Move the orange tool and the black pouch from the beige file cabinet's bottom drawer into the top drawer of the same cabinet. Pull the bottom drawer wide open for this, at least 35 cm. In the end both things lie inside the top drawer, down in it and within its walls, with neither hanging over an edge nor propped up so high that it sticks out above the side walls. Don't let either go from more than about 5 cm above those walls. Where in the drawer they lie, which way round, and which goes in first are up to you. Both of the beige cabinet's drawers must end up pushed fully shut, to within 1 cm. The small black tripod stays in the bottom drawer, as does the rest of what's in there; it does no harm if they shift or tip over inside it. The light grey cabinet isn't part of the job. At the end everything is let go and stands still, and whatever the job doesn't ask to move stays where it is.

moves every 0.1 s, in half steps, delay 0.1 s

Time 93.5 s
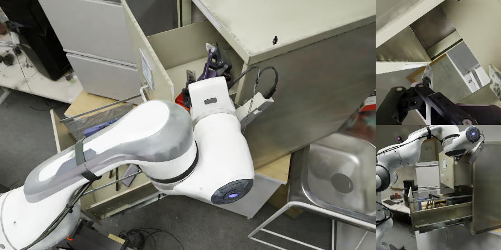C556 R508600369489509599447584486081e405632264

R527474427512508503500
R526484424509514513500
R518492433507512516500
R511502426503518525500
R504510422502520534500
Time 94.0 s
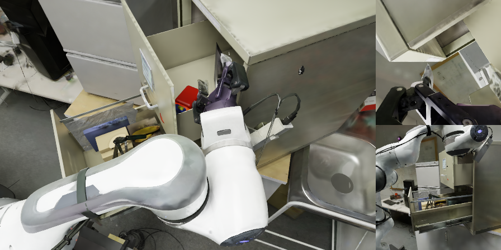C556 R515596355495502600444583496081e403631262

R495518414502526542500
R489526408502532546500
R478536406502536550500
R470544408502540550500
R457552414502542550500
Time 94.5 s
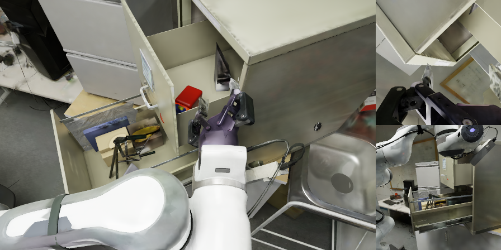C556 R517599339510501600427568506081e391629260

R448558418503544549500
R454550441503534537500
R443554448504536535500
R438560452504538535500
R447554460504534531500
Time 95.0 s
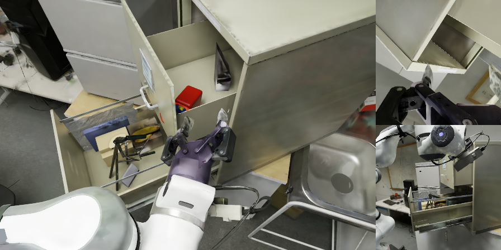C556 R510606328528504596417551522081e370629262

R432558469503536530500
R424562478501538529500
R426562487500536526500
R420566500499538525500
R418570510497538524500
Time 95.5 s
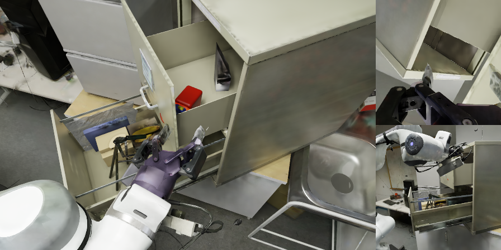C556 R498612326542508590415539537081e350634266

R418574517494540525500
R440562510496532518500
R444562514493532519500
R450562520493532519500
R453564527492534521500
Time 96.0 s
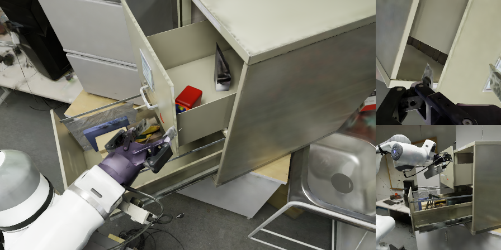C556 R485620333553514584418530548081e333644272

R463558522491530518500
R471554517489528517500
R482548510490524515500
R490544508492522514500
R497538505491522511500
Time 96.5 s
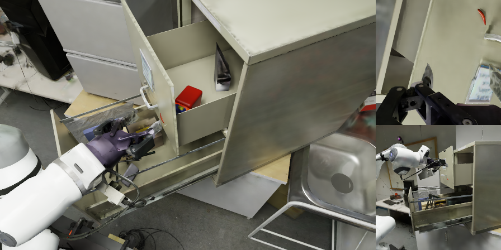C556 R477627341559522578419525553081e325652277

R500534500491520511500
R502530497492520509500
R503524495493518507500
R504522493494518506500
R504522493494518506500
